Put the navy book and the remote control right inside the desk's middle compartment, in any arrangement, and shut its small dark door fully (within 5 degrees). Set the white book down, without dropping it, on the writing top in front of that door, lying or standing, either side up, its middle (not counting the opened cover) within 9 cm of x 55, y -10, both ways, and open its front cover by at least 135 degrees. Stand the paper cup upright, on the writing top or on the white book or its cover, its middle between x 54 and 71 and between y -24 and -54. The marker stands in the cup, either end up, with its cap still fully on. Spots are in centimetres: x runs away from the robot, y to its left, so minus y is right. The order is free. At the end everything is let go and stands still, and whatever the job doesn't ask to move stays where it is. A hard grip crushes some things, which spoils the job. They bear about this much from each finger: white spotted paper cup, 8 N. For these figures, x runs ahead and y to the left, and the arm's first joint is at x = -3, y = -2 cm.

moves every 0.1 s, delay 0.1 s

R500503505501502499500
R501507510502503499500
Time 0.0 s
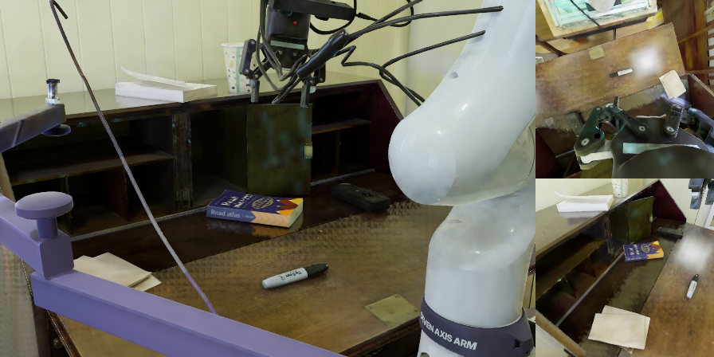C518 R506548502490598484405486472088e565458408

R501517526505508497500
R503526539508513494500
R505538555510518492500
R505546564512521491500
R505551570513522491500
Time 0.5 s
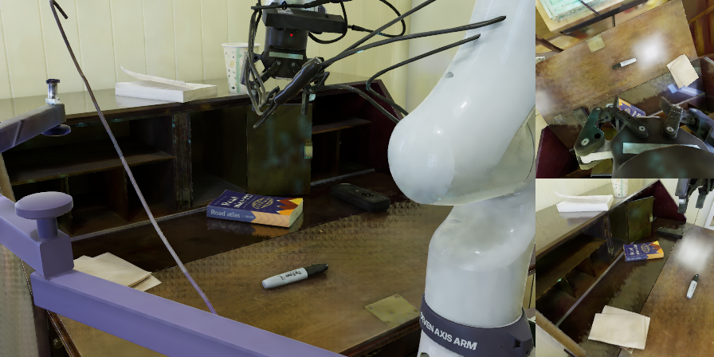C518 R506553511492599492402491481088e563458412

R504553572513523491500
R502552574513523493500
R501551575512523494500
R500552576512521495500
R500554577511519496500
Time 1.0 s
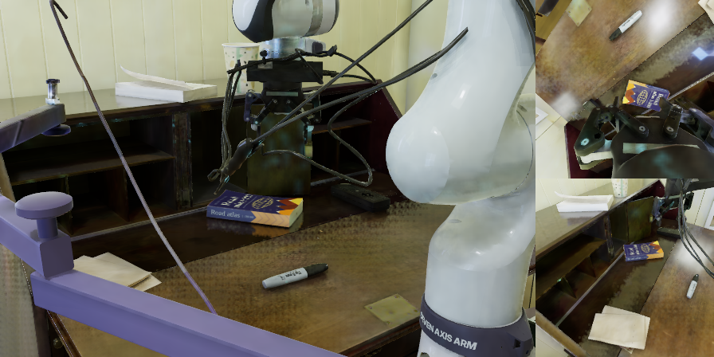C518 R509575538502599511401501510088e553463431

R500557577510516497500
R500558577508514498500
R500554572507511499500
R500550567506509499500
R499537553505507499500
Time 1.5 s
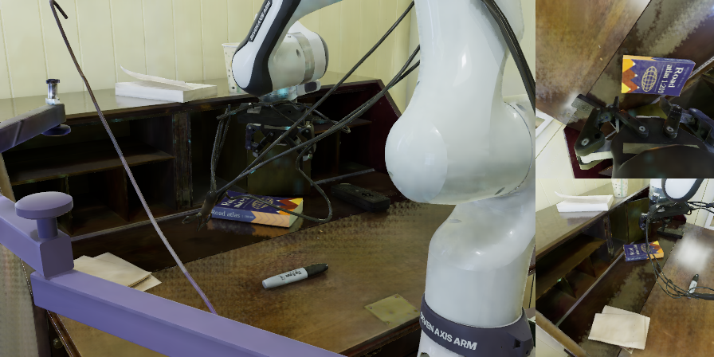C518 R510595561507598521404501528088e543474451

R499526541504505499500
R498513527503503499500
R499504518
R500499511
R501498508
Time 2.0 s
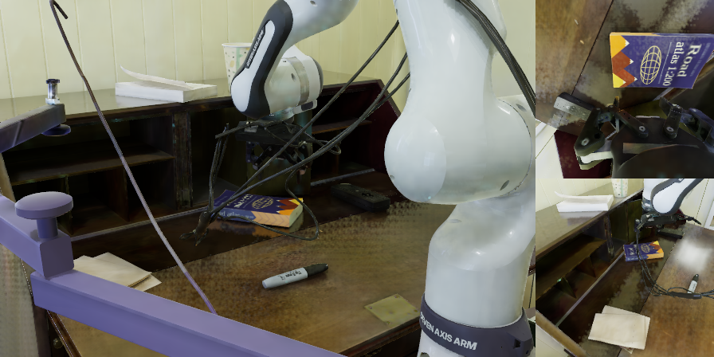C518 R509604572508597523405500532088e539483460

R502498507
R502499506
R502500505
R502501503
R501502501
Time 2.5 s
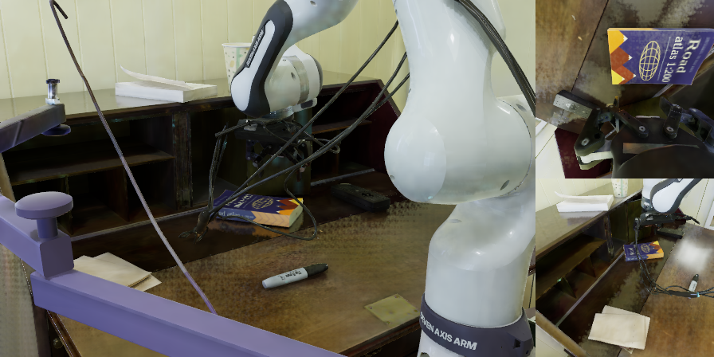C518 R509603574508597525406500533088e539483461

hold
hold
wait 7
R499514499
R498529499
R498540500
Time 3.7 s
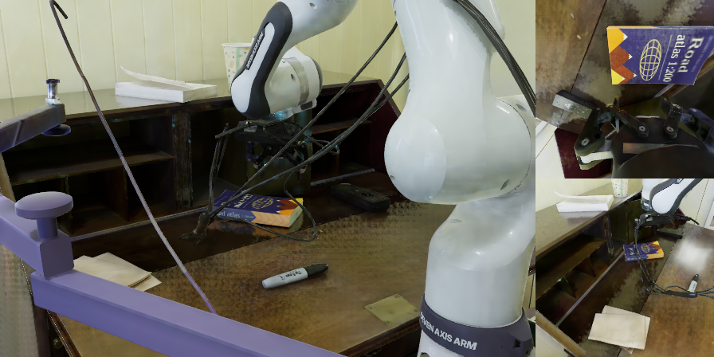C518 R509605574509597524406500533088e539484462

R497545504
R496536507
R496525509
R495512505
R495504501
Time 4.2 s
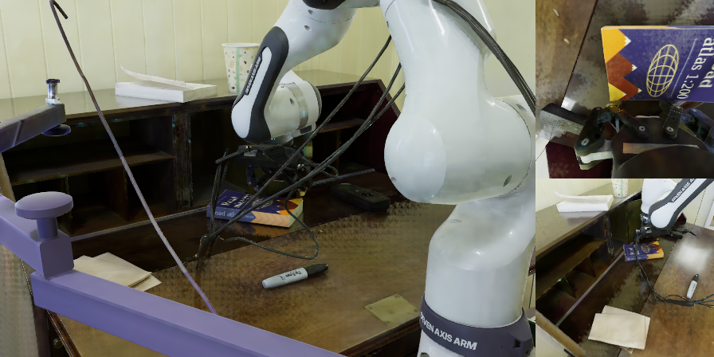C518 R510618572510597522406502533088e536490466

R491500488
R487499475
R484499463
R485497454
R486495448
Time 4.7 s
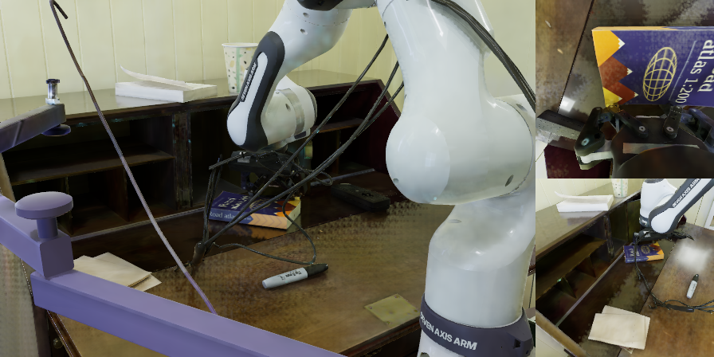C518 R506620569510597523406502534088e534489465

R488494446
R489494445
R489494445
R489494445
R489494446
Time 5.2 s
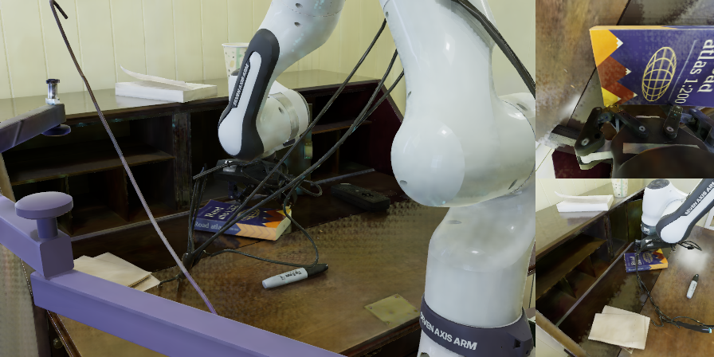C518 R500620554511597524406502533088e531483457

R490494446
R491494446501501502500
R493494447501506503500
R494495446501510504500
R495495448502515505500
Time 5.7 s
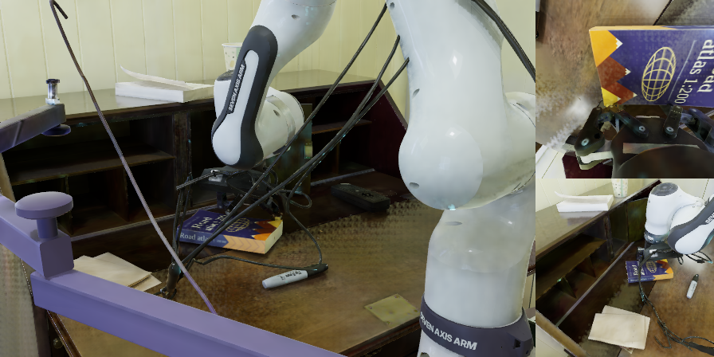C518 R495620538512597523407503537088e530478449

R496495449503517506500
R496495451503520507500
R496496453503521507500
R496496457503520507500
R495496460503519507500
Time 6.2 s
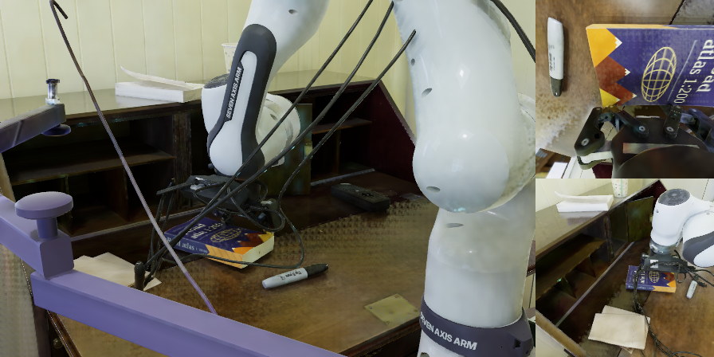C518 R493620523514596523418498558088e527475441

R494495465503516506500
R494495468503515506500
R493495472502513505500
R494495474502511505500
R495495478501509504500
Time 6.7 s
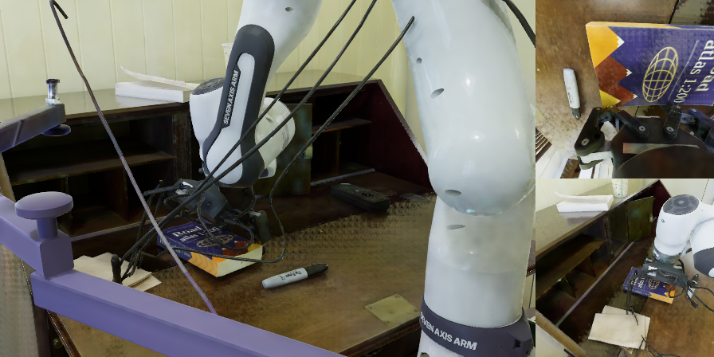C518 R490620514516596524432493573088e526473436

R497495480501507504500
R497495481500506504500
R498495480500506504500
R498495481500505503500
R498495482500505503500
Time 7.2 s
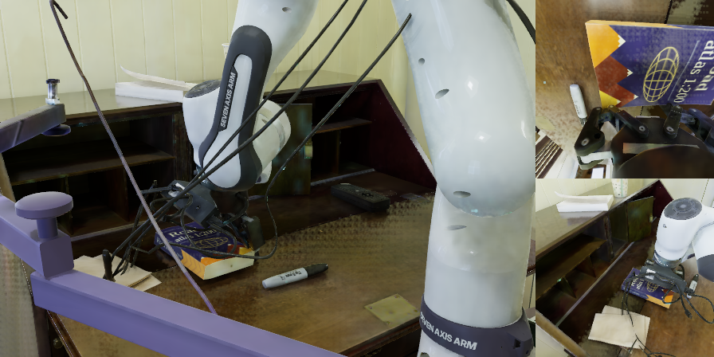C518 R488621511517596524439490579088e525473434

R498495483500504503500
R499494485499503502500
R500494486
R501494488
R501494488
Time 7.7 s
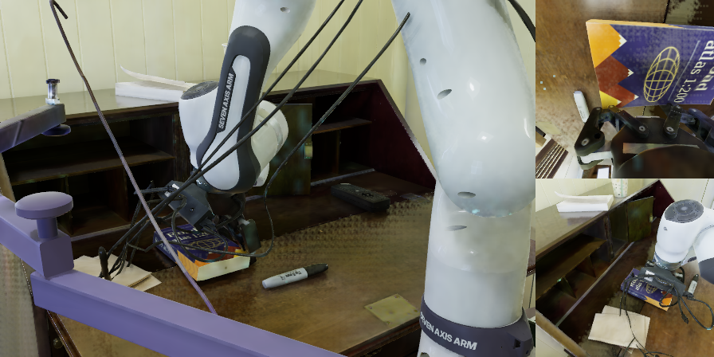C518 R487621509517596524443489581088e524472433

R502494488
R502494488
R502494490
R501495492
R501497495
hold
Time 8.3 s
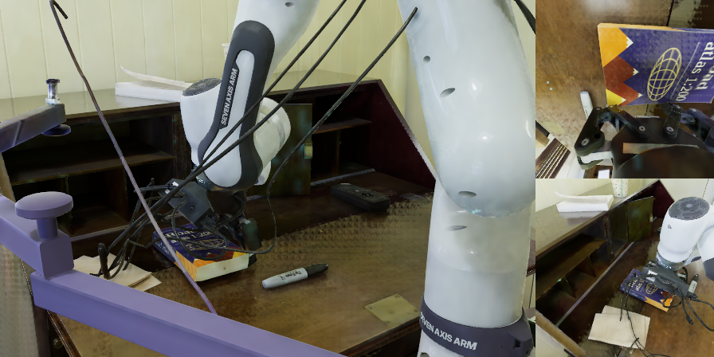C518 R488619506516596523443490582088e526471432

hold
R500502502
R499502503
R499502503
R499502503
R499502503
R499502503
R499502503
R499502503
R500494503
R500486503
R502468501500497499500
R505452498499494497500
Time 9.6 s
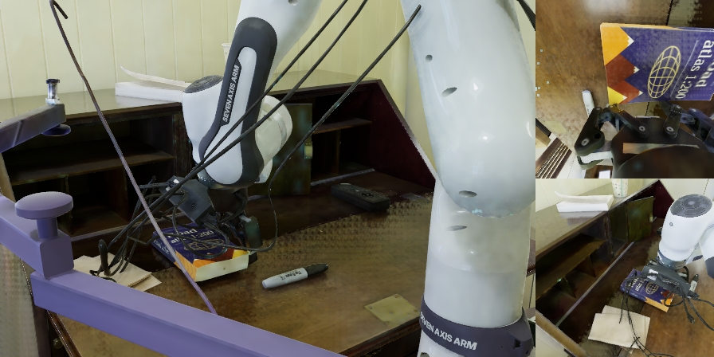C518 R488618506516596523444489582088e528470431

R508442490496484492500
R512438484494475487500
R514442478492467483500
R515448476492463480500
R513458475493460478500
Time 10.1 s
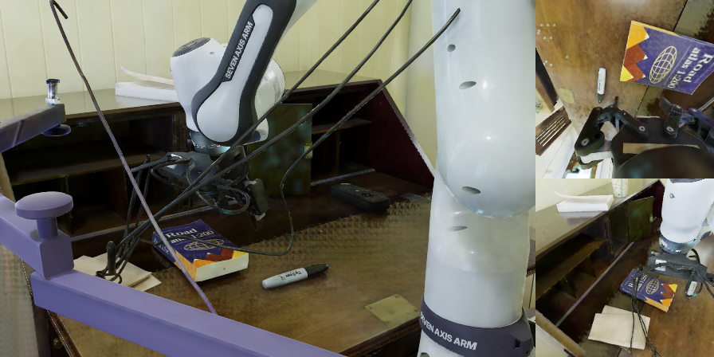C518 R491601503525594521426504567088e540464426

R512467475494459477500
R510478476496459477500
R510487476497459476500
R510494476498458476500
R510497476498458476500
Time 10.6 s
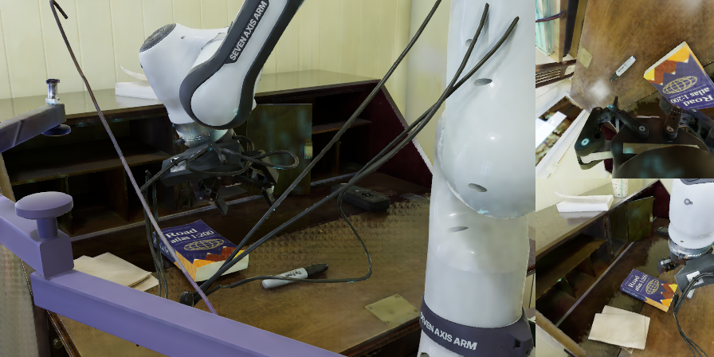C518 R494592494540587531409533524088e547461421

R508499477499458476500
R507499479499458476500
R504500482501458476500
R502501485501458477500
R498504489503457477500
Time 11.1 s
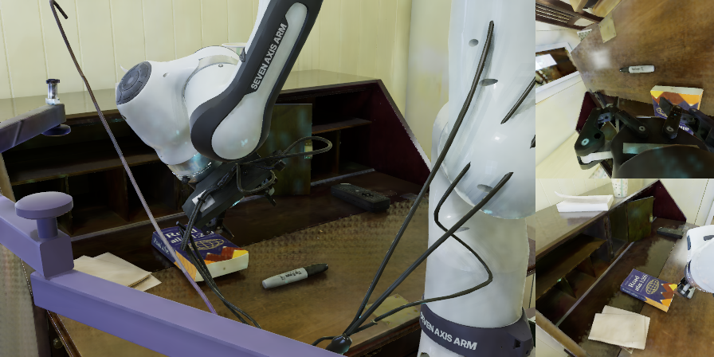C518 R495594486544574552423560479088e545461419

R496506492504457477500
R492509495505458477500
R489513497506458476500
R484516500508458476500
R481519502509457477500
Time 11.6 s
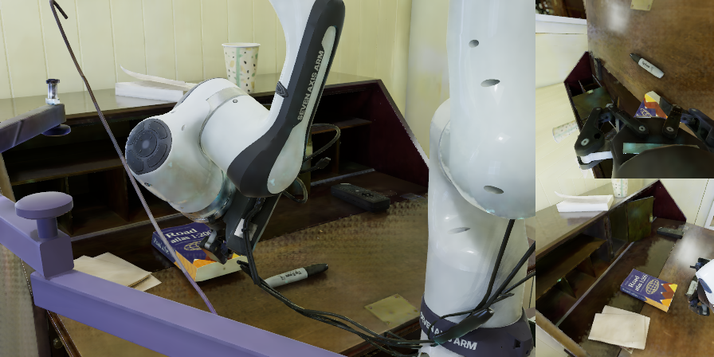C518 R493597484530559575462580453088e542462417

R480521503509458477500
R480522503509459477500
R482520501508464480500
R483519500507468482500
R487515497504476487500
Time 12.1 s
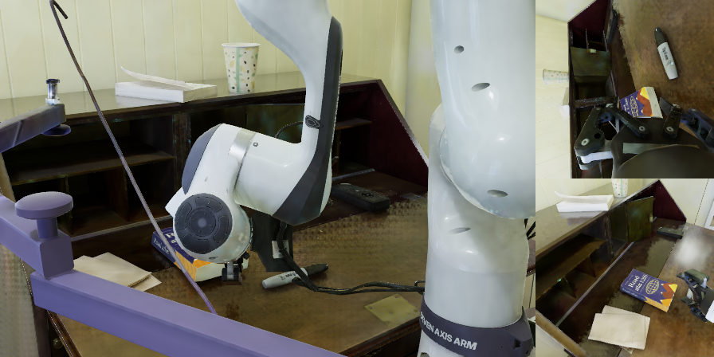C518 R486603487502544590507590456088e532465417

R491511496503482490500
R495507495501489493500
R497504495500493496500
R498503494499495497500
R498503494499495498500
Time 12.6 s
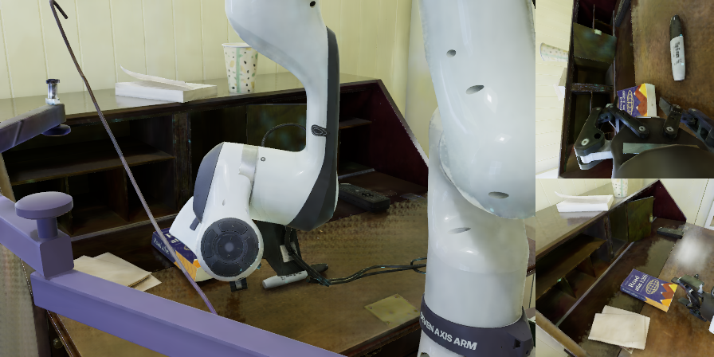C518 R484606488492541591522590462088e527467417

R499503494499496498500
R499503494499496498500
R500503495499497498500
R501502496
R501501498
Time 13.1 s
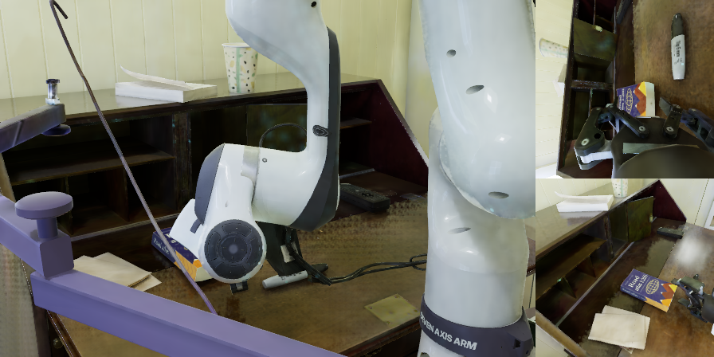C518 R483606487490541591524589463088e527467417

hold
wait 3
R499505504
R498510509
R497512510
R496515510
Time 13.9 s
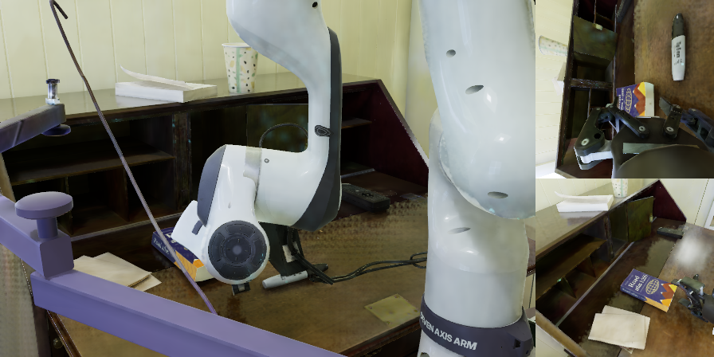C518 R483606487489541591526589463088e527467417

R495514508
R494513506
R494512506
R493512506499501503500
R493511508499501503500
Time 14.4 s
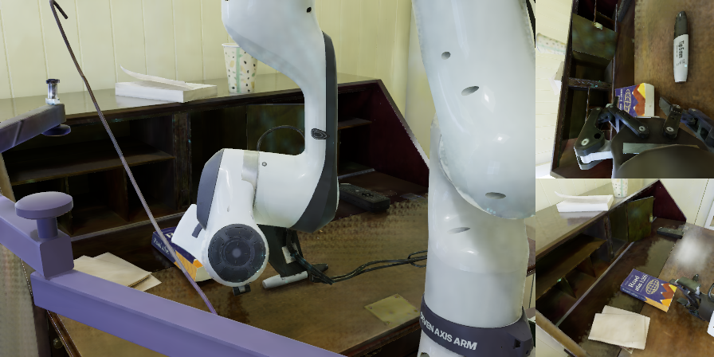C518 R483608489489541591527589463088e525468418

R492511509498501503500
R492510510498502502500
R492509511498502502500
R492508511
R492508511
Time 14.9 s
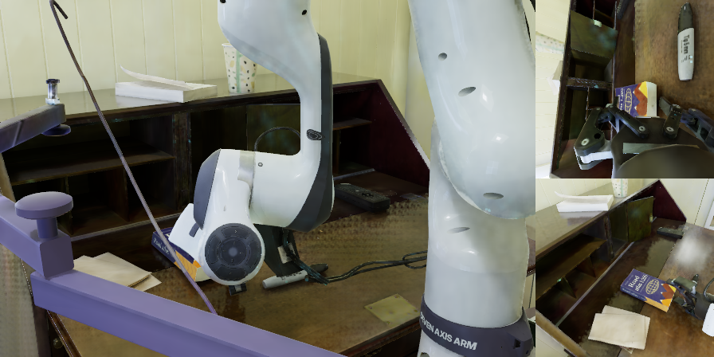C518 R481609491489541591526589463088e524469419

R493507511
R493507511
R494507509
R495507508
R495507507
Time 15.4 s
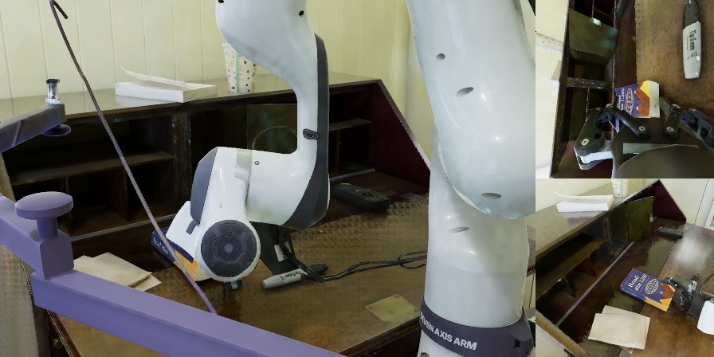C518 R480609493489541590526589463088e523469420

R495506506
R496506506
R496506506
R496505505
R497504503
R498503501
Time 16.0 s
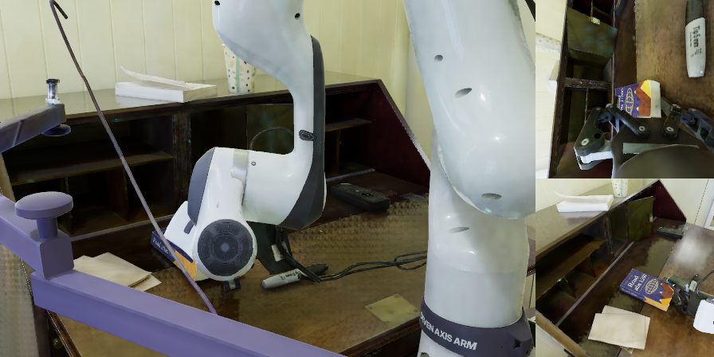C518 R479610494490542590525589462088e522470420

R500503500
R500503499
R500503499
R500503499
R500503499
R501503499
R500503499
R500503499
R500503499
R500502500
R500501500
R499497502501500501500
R498494504502500501500
R494490509503500502500
R492487513505499503500
R488484519506499504500
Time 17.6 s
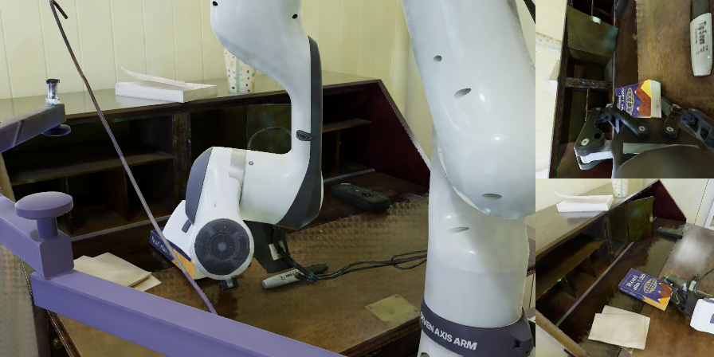C518 R478609496489541591525589463088e521471420

R487482523507499505500
R485480527507500505500
R484478530507500505500
R482478531507500504500
R481478531506499504500
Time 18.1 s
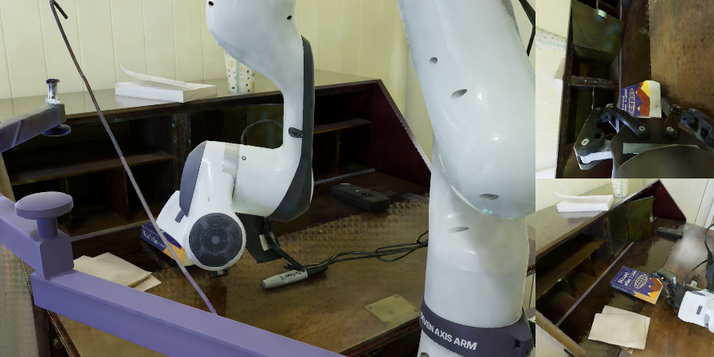C518 R473606504487537592522592467088e520472422

R486483522504499503500
R487485519502499501500
R487488516
R486488515499500499500
R489489512
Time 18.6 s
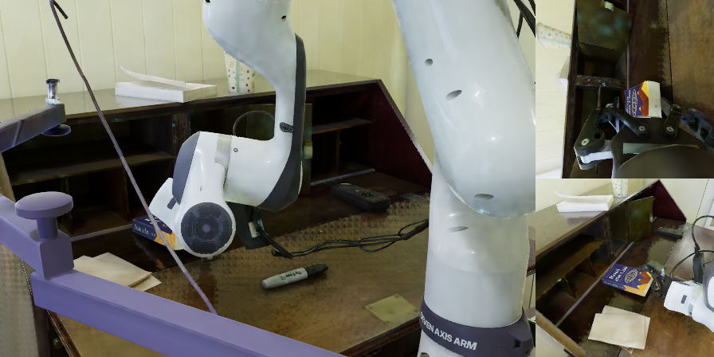C518 R468602513485534593520593470088e519473424

R490490510
R492491508499500498500
R492492507
R493491507499500498500
R493491508499500498500
